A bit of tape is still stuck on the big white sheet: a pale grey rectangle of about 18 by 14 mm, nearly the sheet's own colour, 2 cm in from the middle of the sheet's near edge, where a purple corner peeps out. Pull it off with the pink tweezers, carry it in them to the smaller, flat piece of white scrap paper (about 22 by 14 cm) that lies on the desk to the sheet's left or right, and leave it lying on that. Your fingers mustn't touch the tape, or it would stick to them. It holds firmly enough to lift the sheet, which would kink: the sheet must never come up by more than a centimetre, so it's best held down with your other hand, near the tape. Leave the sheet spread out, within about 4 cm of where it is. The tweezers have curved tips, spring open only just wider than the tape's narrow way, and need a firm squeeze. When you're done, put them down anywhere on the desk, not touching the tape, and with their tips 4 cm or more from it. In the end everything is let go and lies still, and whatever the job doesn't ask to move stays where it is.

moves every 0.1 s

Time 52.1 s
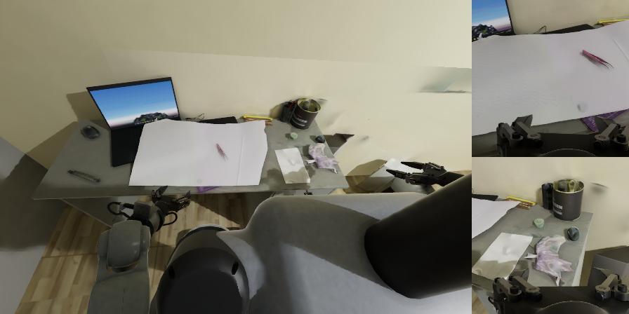C553 R659622344464559572590500544090e663585201 L462658329515559579598499482089e472613186

R488504502500496500493 L501499507500506509500
R476507503500493500493 L502498515499511518500
R469509503500491501490e510481505 L505495519499514521495
R468509503500491501493e512477506 L506495519499514521495e448483520
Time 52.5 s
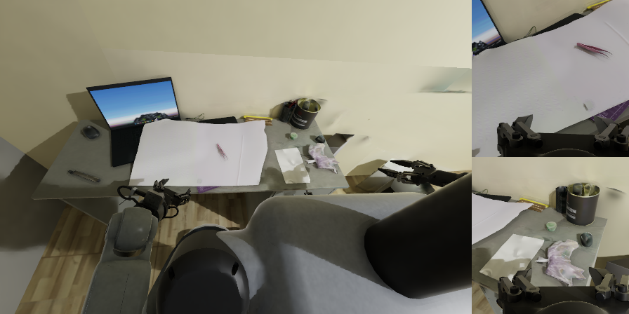C553 R652623346459558570586500551081e664583202 L462658333512563576593519470088e462611189

R470514501498491500490 L506496519499514521494e447480524
R468511503499491500493 L507498517499514521500
R469510503500491500489 L506497517499514521495
R468509503500491500492e514488513 L507497518498515520500
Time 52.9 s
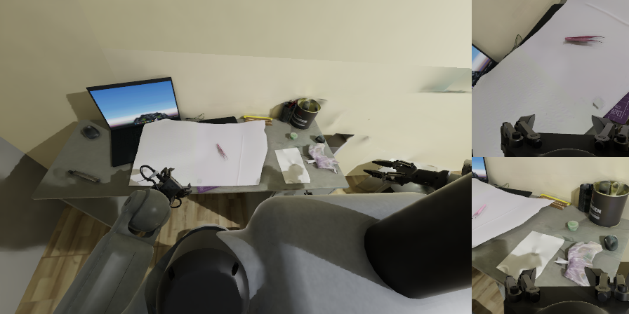C553 R639628347450558564579500562068e670579207 L463657342505568573572548450081e439603203

R469509504500491501489e515487515 L508497520498515520495
R468511502499491501493 L508498520498515520500
R469511502499491500490 L510498520497515520494
R468510503500490500493 L509500520496514520495
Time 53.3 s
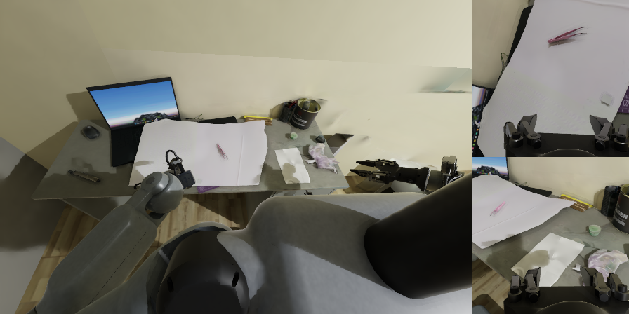C553 R627632348442558557570501571056e675576213 L465656350500572570541564435076e426601220

R468509504500491500489 L511498523496513519494e513558540
R469509503500491500493 L517496525496515519500e491523555
R468508503500490501490 L516497524497516519494
R468509504500491501493 L515501521496516519495
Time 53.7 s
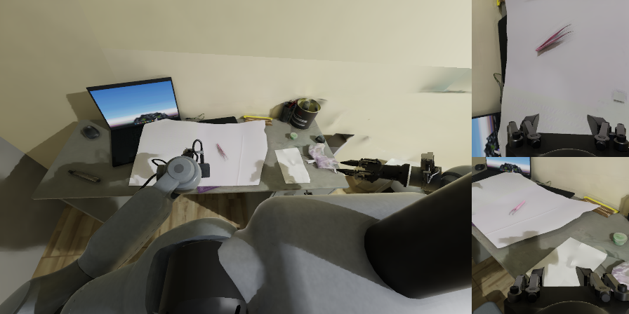C553 R614635349435558549561501579045e681576223 L471655359493575566507566426070e425613239

R470509504500491500489 L515502520494516519493e496507551
R469509503500491500492 L517501520494517518495e508520547
R469509504501491500489 L520502520494517517493
R470510503500491500493 L519502519494516517495
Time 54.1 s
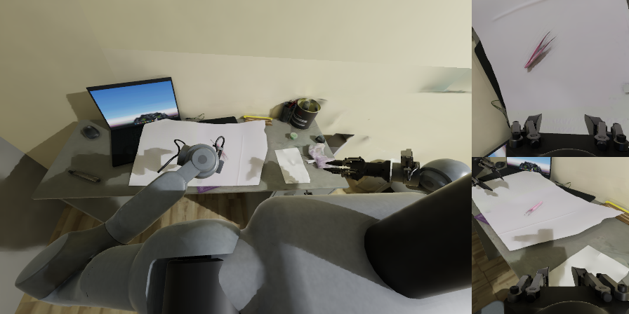C553 R602639351430558542551500586032e686575234 L477656366488578561471556423062e426616260

R470510503500491500490 L522503519494516517494
R470509504500491501493 L523504518493517517500
R470509503500491501490 L525505517493517517493
R470510503500491500493 L525505517493517517495e490448570
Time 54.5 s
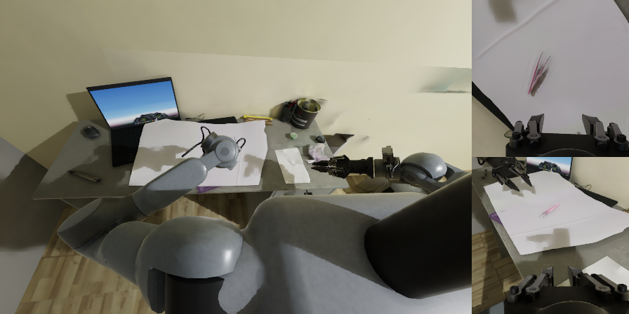C553 R592642352425557534542500591022e690574247 L486658372484580557444540428057e430618278

R469510503500490500489 L520504515493516516493
R469509503500490500492 L518503515494515515500
R470510503500491500491 L521505512493514514494e513455556
R470510503500491500495 L522505512493514514500e519456553
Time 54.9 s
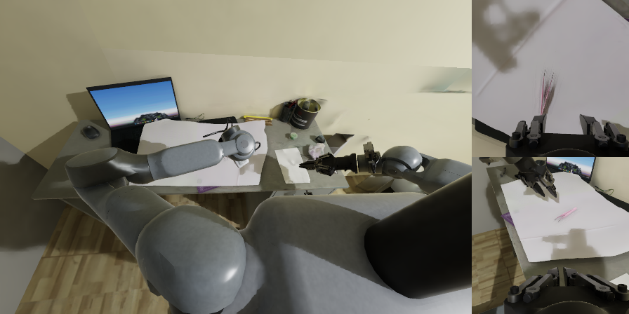C553 R580645354421556525530500595010e692572264 L496660377479583552422519440050e431598302

R470511502499491500490 L521504514494514514494
R470511502499491500493 L522506513494514514500
R482507501500494499500 L511504507496508508500e518481524
R494504499 L501500504499502503500e505489508
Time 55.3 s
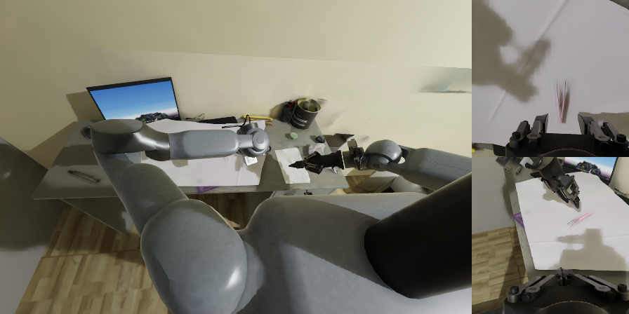C553 R570648355419556516519500598000e690569281 L504662382475583550411501454044e440587318

L497500502
hold
hold
hold
L498513507500500500482
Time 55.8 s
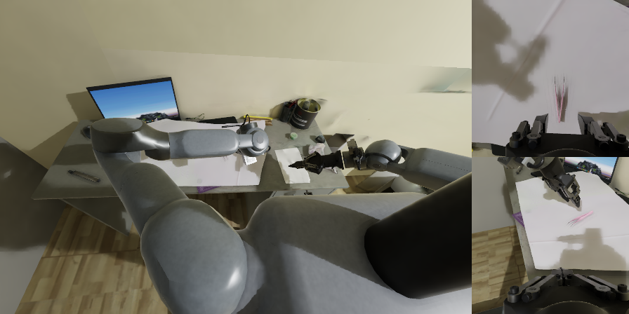C553 R570648355419557516519500598000e690569281 L504663383475583550411500454042e440587318

L497523513500500500482
L495527511500499501488
L496521509e506493508
L497517507e505488508
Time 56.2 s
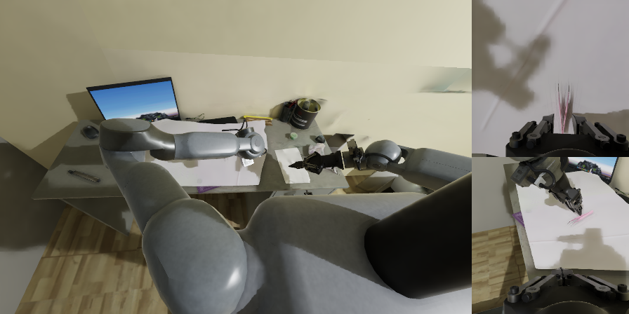C553 R570649355419557516519500598000e690569281 L503672387474583550411500454027e442588320

L494510509
L496510506
L497509504
L498508503e504491505
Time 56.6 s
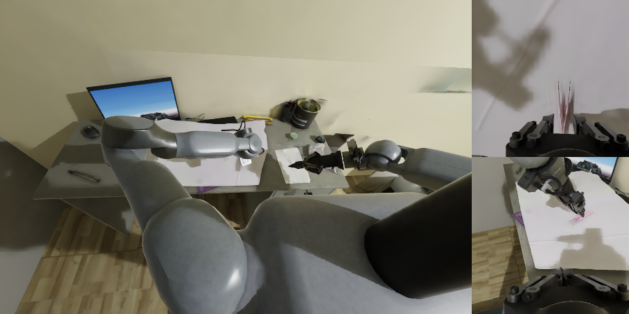C553 R570649355419557516519500598000e690569281 L501675389474583550412500453027e443586321

L499507502e504488507
L499502503
L499503501
L499505501
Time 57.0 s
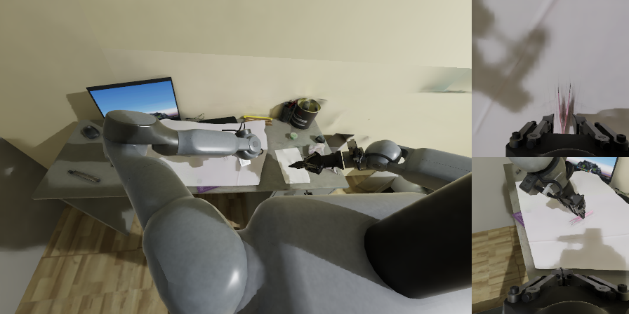C553 R570649355419557516519500598000e690569281 L501677390474582550411500454027e444584323

L499507501e504493504
L500506500e504490506
hold
hold
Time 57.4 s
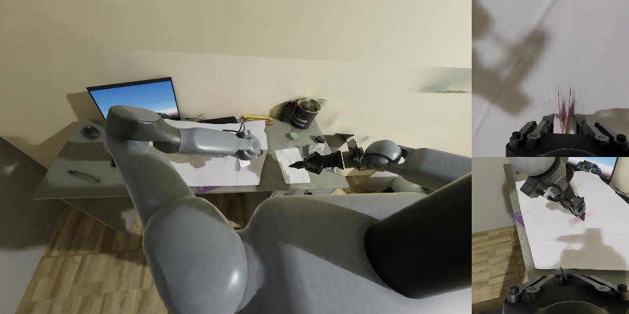C553 R570649355419557516519500598000e690569281 L501678390474583550411500454027e445582324

L500500500500500500472
L500500500500500499472
L500500500500500499483
hold
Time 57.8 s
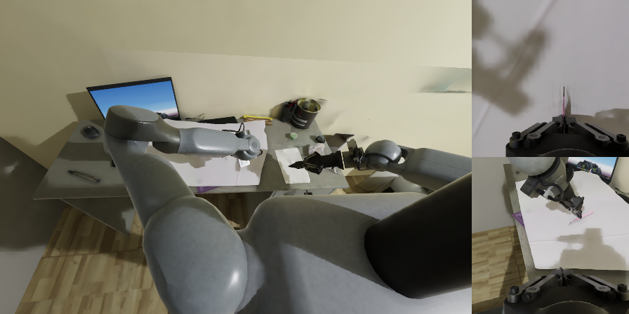C553 R570649355419557516519500598000e690569282 L501679390474583550411500454004e444581324

hold
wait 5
R477506499500497501500 L498489497500502500497
R454512497500495501500 L496479493500503500497
R440516491499492500500 L486481483500509500497
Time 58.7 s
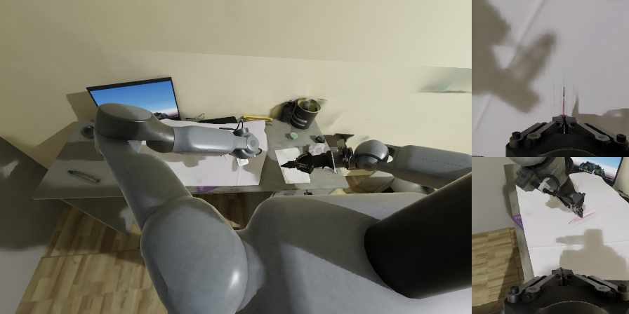C553 R559652355419556514517500599000e687569293 L499673388477583551410501457004e440578320

R439516489499491500500 L479490473500514500497
R439515491499491500500 L472498465499516501497e459483457
R439514492500491500500 L475500463499517500497
R438514492500491501500 L473500464500517500497
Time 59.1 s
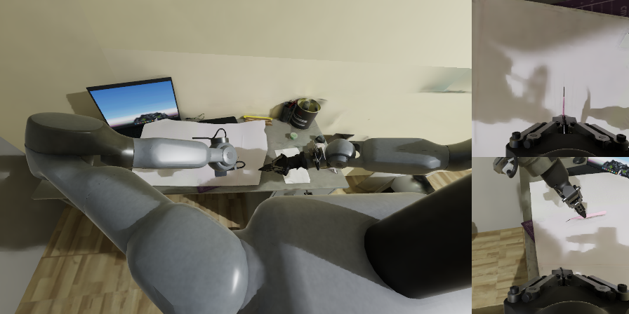C553 R536658354418557506507500600000e674571317 L488671376489582556402501480004e424572301

R438514491500491501500 L473502463499516500497
R439515492500492501500 L476504467499513500497
R439514492500492501500 L480505472499511500497
R439514492500492500500 L487508481499506501497
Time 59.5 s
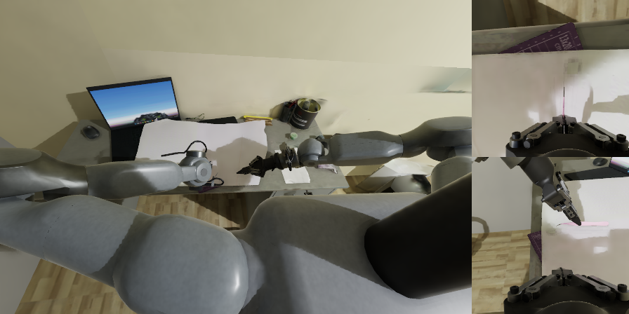C553 R514665352417556498497500600000e655577334 L479673364499583556400500498004e414570280

R439513492500492500500 L492509489
R446513493500494501500 L498510492e498506492
R455514493500495501500 L497512492e498507493
R466514494 L498508496
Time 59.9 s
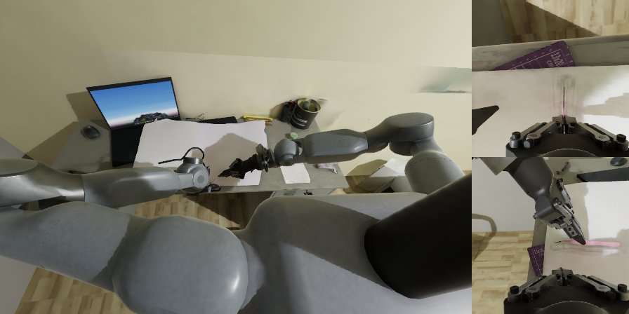C553 R495671350418556492490500599000e638584343 L478676361500583556400500499004e413571276

R472512495 L499503499
R475512496
R475513496
R484507497
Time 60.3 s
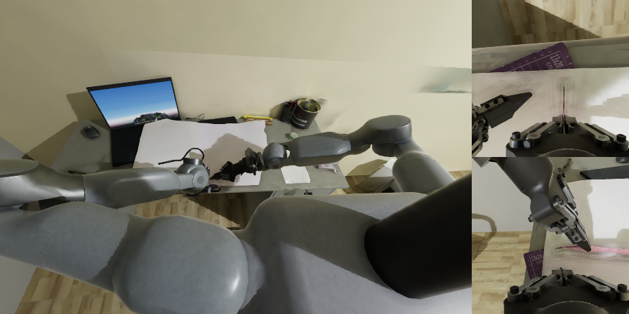C553 R486677349418556491489500599000e629589346 L478677361500583556400500499004e413572276

R493501497
R498497500
R498497501
R499498500
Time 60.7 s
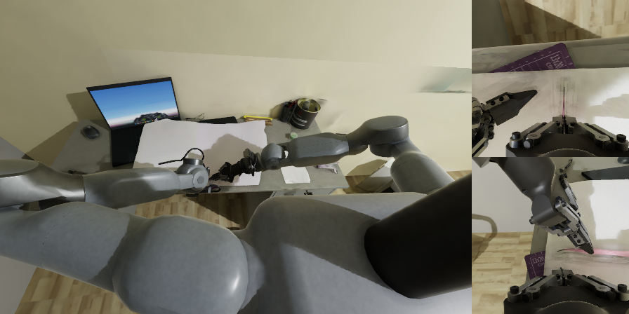C553 R485677349418556491489500599000e628589346 L478677361500583556400500499004e413572276

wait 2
R499501500 L499501500
R498503500 L499502500
R497505500 L499503500
R497506499 L499504499
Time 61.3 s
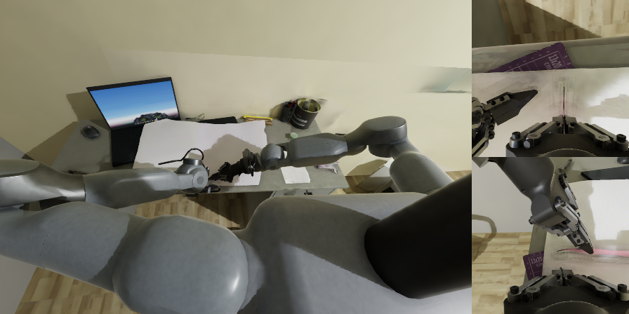C553 R484677349417556491489499599000e628590346 L477677361499583556400500499004e413572276

R499504499 L500503499
R500502499 L500502499
hold
L501501499
L501501499
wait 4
L500501499
L501501498
L501501499500501499514
L500500499500501500512
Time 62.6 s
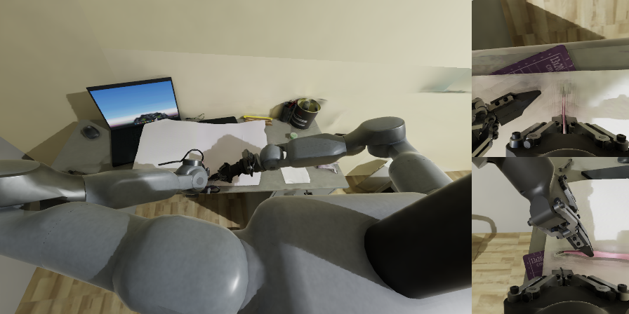C553 R484678349417556491489500599000e627590346 L478678361501583556400501500009e413572276

L498500499500500500509
hold
hold
hold
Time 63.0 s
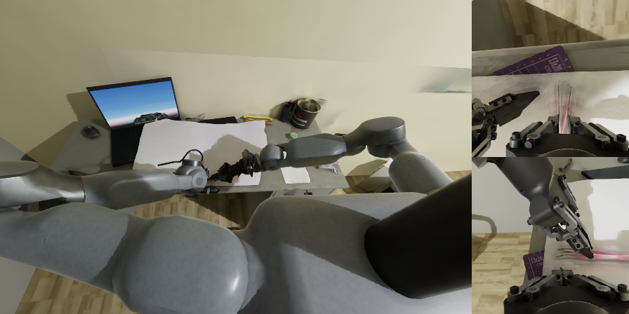C553 R484678349417556491489500599000e627590346 L477678361500583556400501500014e413572276

hold
hold
L500501500
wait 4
R500501500
R500502500
L500500500500500500485
L500500500500500500485
L500500500500500500489
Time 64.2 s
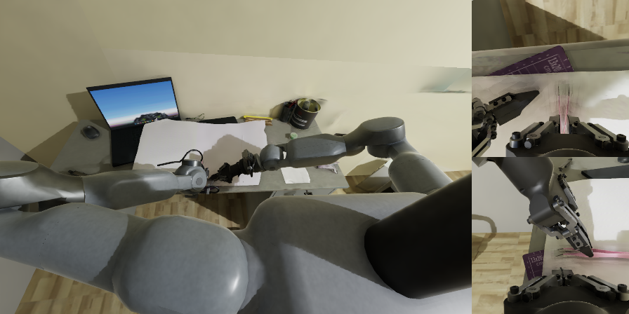C553 R484678349417556491489500599000e627591346 L477678361500583556400501500011e413572276

L500500500500500500489
L500500500500500500489
L500499500
L500498500
L500496500
L500495500
L501493501
L501493501
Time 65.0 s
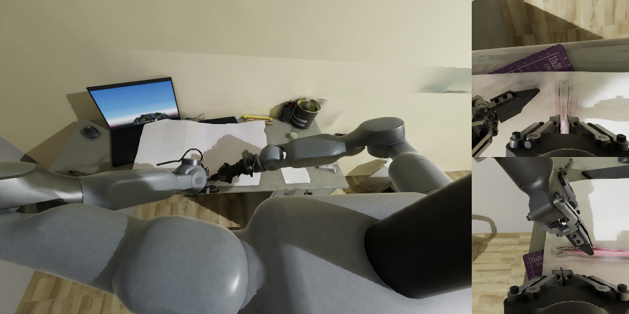C553 R484678349417555491489500599000e627591346 L477677360501583556400501500011e413572275

L500494501
L500494501
L500493501
L500492501
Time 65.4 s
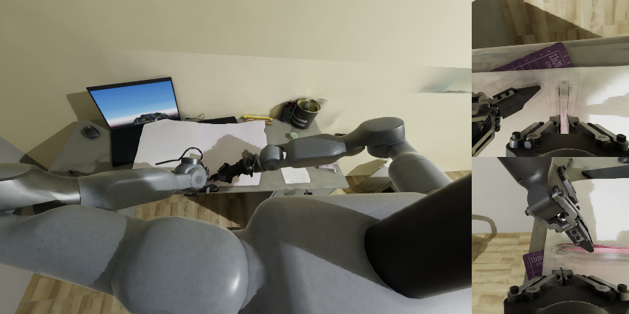C553 R484678349417555491489500599000e627591346 L477675360501583556400501500011e413571274

L500494502
L500496502
L500497501
L500497501
L500498501
L499498502
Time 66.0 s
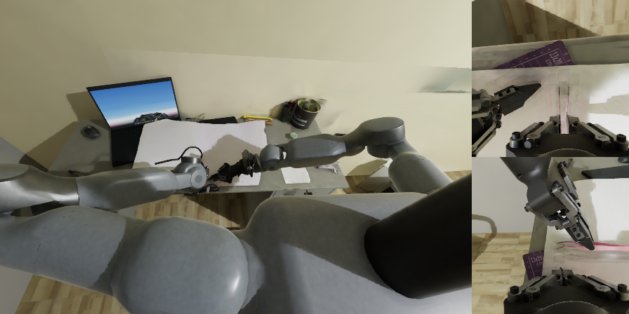C553 R484678349417555491489500599000e627591346 L477675360501583556400501500011e413571273

L500498501
hold
hold
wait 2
R506491501 L503492503
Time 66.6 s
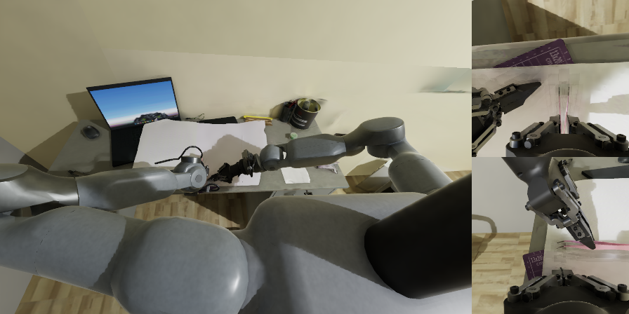C553 R484678349417556491489500599000e628590345 L477674360500583556400501500011e413571273

R512481501 L506485505500501500490
R529473501500502500500 L511482507501502500490
R542470501500503501500 L514484506501503500490
R555470503500505501500 L535487508500507500490
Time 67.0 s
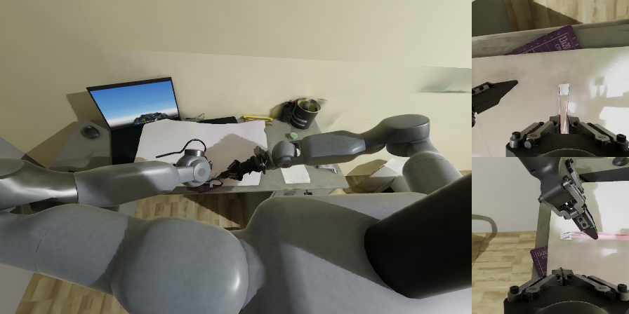C553 R497670349418556493491500600000e641584342 L483668363502583556400500503011e414570277

R562472503500506501500 L552489510500509500490
R565472502500506500500 L562490511501511500490
R565472502500506500500 L561493510500511500490e520513547
R565472503500506501500 L560496509500510500490e523517544
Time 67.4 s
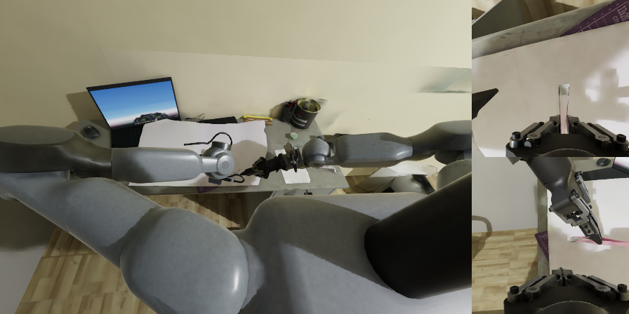C553 R523660348418557498498500600000e664575327 L507664367510583555402500518011e421571296

R566474504500506501500 L559497509500509499490
R566476505501507501500 L560498508500510499490
R566477505501507501500 L559499509500511500490
R566480503500508501500 L559502508500511500490e535517537
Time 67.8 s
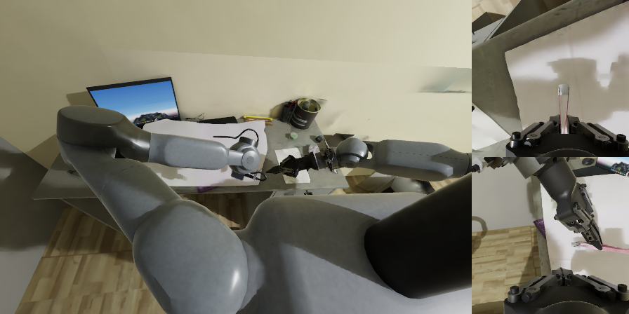C553 R549652349418557504505501600000e683570302 L532663371519583553406500533011e434575315

R566482505501508501500 L559502508500510500490e536520533
R566484504501508501500 L559505506500510500490
R566486506501508500500 L560505507500510500490
R566488506501508500500 L559508506500510500490
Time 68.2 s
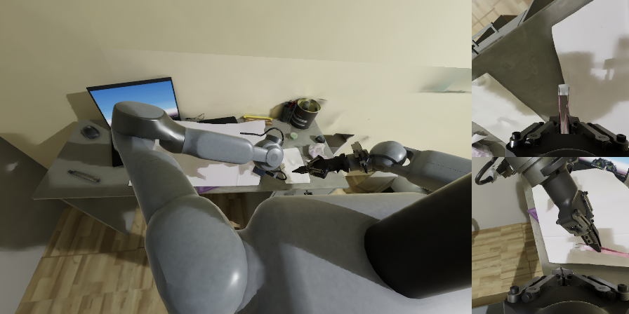C553 R576648348419557510513501599000e691570274 L557664373526583549412500547011e451581328

R567489507502509501500 L559509505500510499490e542519521
R567491507502509501500 L559510505500510500490e542521517
R568493506501509500500 L559511504499510500490
R568493506501509500500 L554511505500509499490
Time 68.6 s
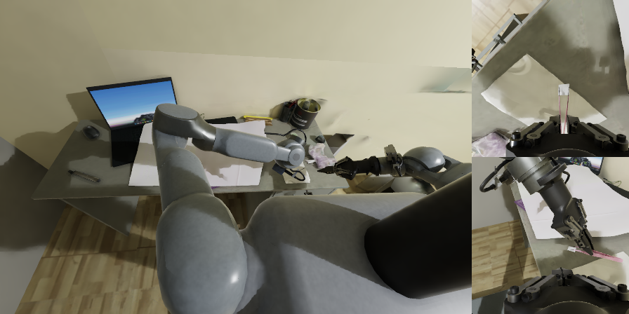C553 R602646349420557518523501597000e691572253 L582667374534583545420500560011e468587336

R568493506502508500500 L546513506500507500490
R568494505502508500500 L529515503500504501490
R568494505501508500500 L516516502e514517499
R541495504501505500500 L508518501e507519496
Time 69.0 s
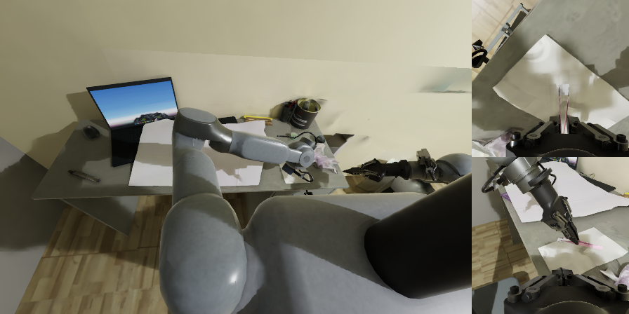C553 R628645350422557526533501594000e689573243 L593673376536583543424499564011e478591338

R514496504 L509518499
R498496501 L505510500
R498496502 L502505499
R498496502 L501502499
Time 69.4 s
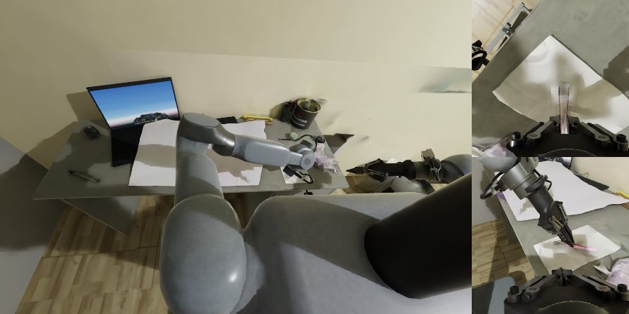C553 R630644351423557528534501594000e689574242 L594676376536583543423499564011e480594337

R498497501 L501502499
R499498500 L501502499
L501502498
L501502498
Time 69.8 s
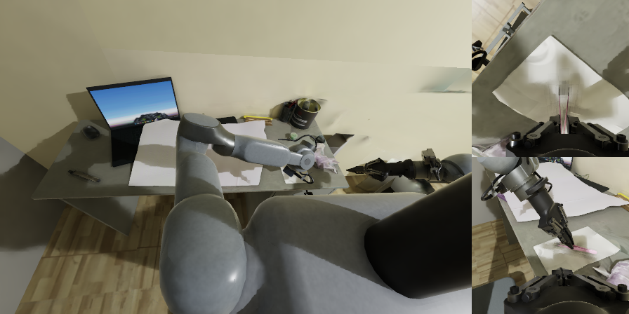C553 R629644351423557528534500594000e689574242 L594676376536583543423500564011e480595337

hold
hold
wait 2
L500504500
L500507500
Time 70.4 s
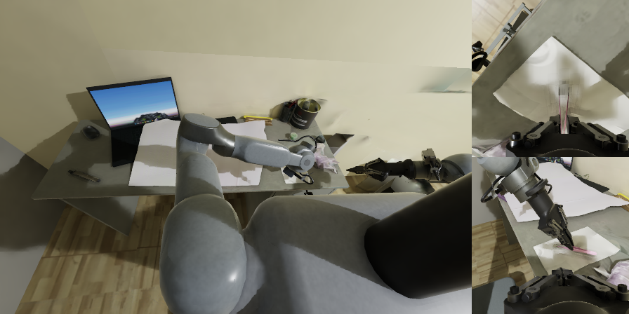C553 R629644351423557528534500594000e689574242 L594677376536583543424500564011e480595337

L499508500
L499506500
L500503500500500500514
L500501500500500500505e498505498
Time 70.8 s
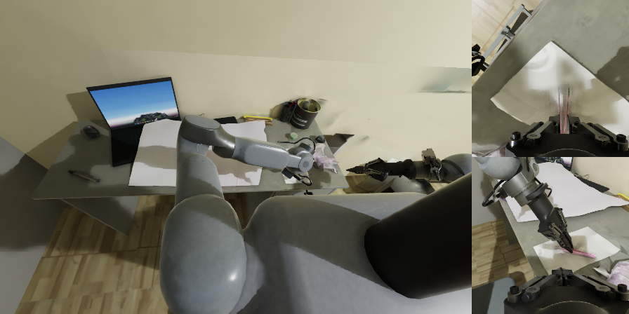C553 R629644351423557528533500594000e689574242 L594679376536583543424500565015e480596337

Le498505498
hold
L499499502
L499499502
L499499502
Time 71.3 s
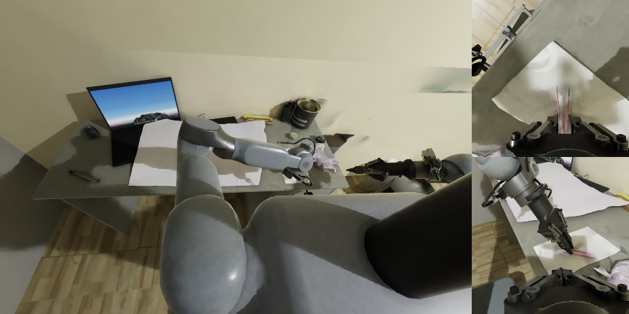C553 R629644351423557528533500594000e689574242 L595679375536583543424500565016e480597336

L499497501
L499495501
L500492499
L500490499
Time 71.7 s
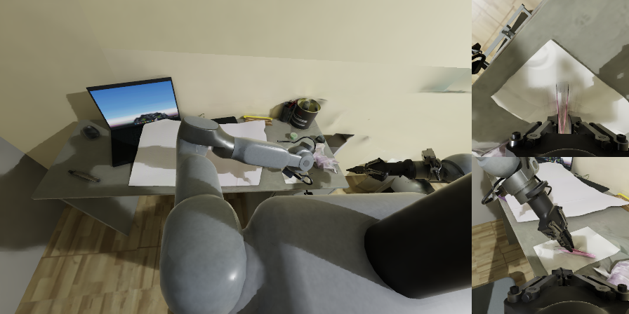C553 R629644351423557528533500594000e689574242 L594677376536583543423500564016e480597337

L501493497500498499492
L502497495500495499492
L504500493499495500495
L505500494
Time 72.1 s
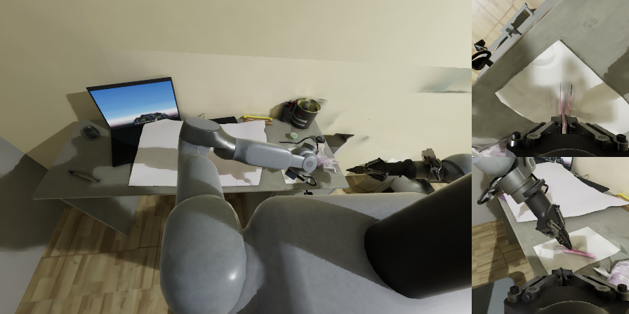C553 R629644351423557528533500594000e689574242 L594676375533583545420500560007e481598336

L503499498e500507497
Le498507497
hold
hold
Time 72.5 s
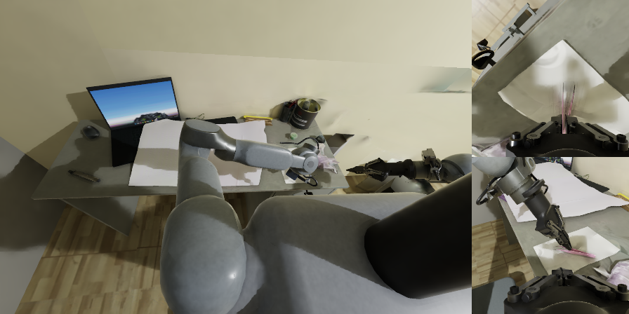C553 R629644351423557528533500594000e689574242 L595676374533583545420500560007e481599336

hold
L500502500
L500504500
L500506500
L500507499
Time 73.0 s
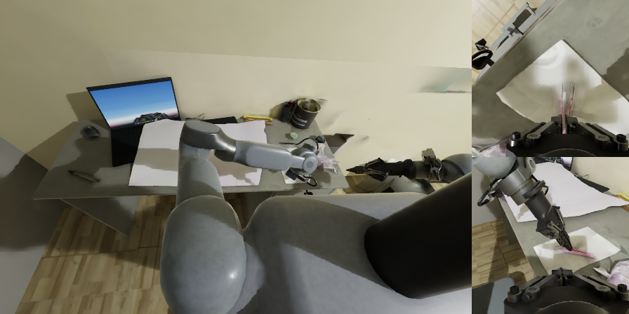C553 R629644351423557528533500594000e689574242 L595677375533583545420500560007e481600336

L501505498500500500493
L501503498500500500493e499506497
Le499506497
hold
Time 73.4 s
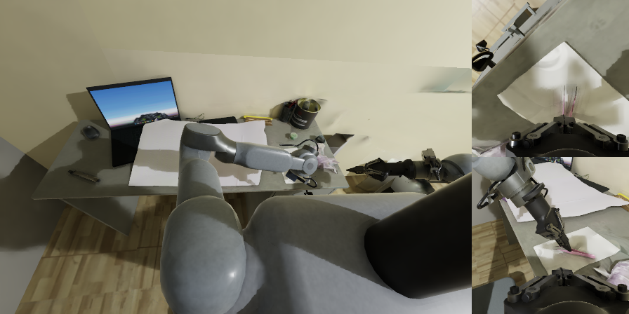C553 R629644351423557528533500594000e689574242 L595678374534583545420500560001e482601335

hold
hold
L499494500
L499488500
L493484499
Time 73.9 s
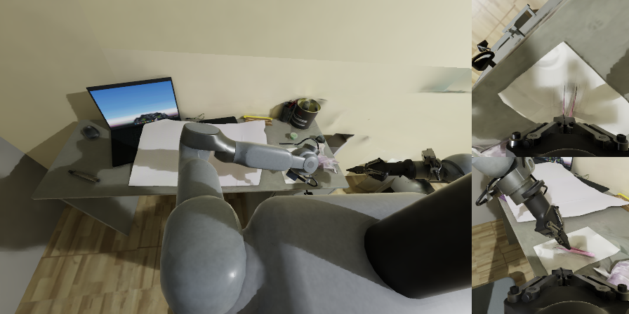C553 R629644351423557528533500594000e689574242 L594677374533583545420500559001e481601335

L487483498501498499499
L476490496500495499499
L471496492500494499499
L473499492500495500499
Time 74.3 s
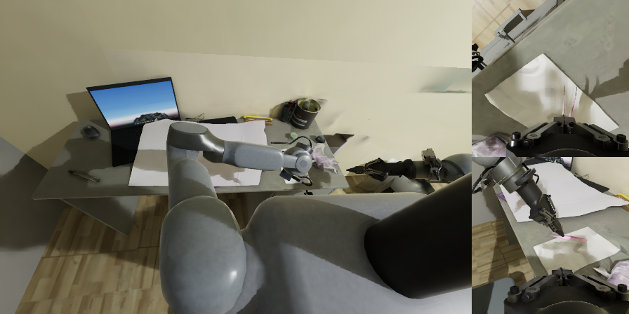C553 R629644351423557528533500594000e689574242 L583673373530583547415500553001e472600333

L474500489500495500499e478510488
L469500490500494500499e475511485
L473501491499495499499
L479498493500496499499
